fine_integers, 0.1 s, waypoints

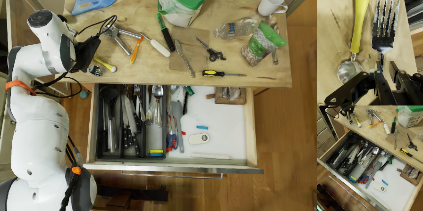R 730 153 246, 0 0 -100, -96 30 0, 21. Camera 412 -212 1127, 19 2 -98, 10 -100 0
73001,15259,24611,18613,-25244,12,2076

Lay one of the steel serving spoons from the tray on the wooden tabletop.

71188,9836,26758,16868,-26470,6,2098
